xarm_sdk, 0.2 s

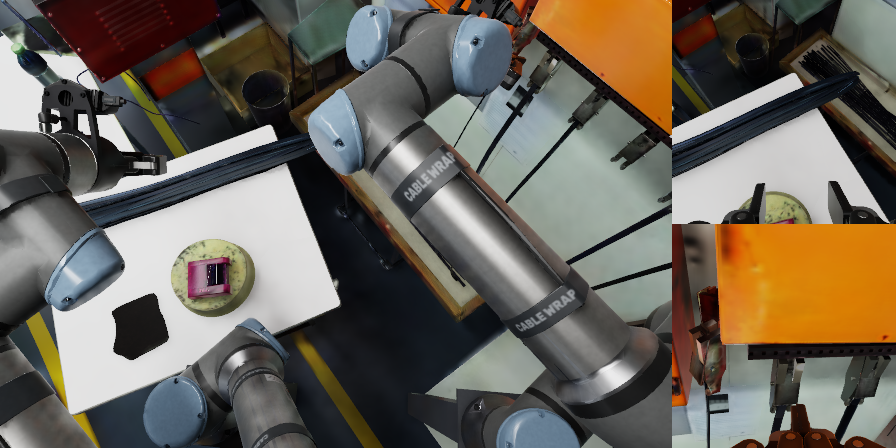R 584 -231 546, 38 -78 -49, -85 -50 14, 0. L 382 363 511, 52 -2 -86, -1 -100 2, 46. Camera 78 6 1071, 36 6 -93, 8 -100 -4
right.set_servo_cartesian([584.0, -231.0, 546.1, 164.3, -59.3, -46.1])
right.set_gripper_position(0)
left.set_servo_cartesian([381.7, 363.2, 511.0, 179.0, -31.1, -0.2])
left.set_gripper_position(443)

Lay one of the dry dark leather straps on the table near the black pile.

right.set_servo_cartesian([648.2, -210.1, 532.4, 172.5, -70.5, -57.5])
left.set_servo_cartesian([381.7, 363.1, 511.1, 179.0, -31.1, -0.2])
left.set_gripper_position(439)
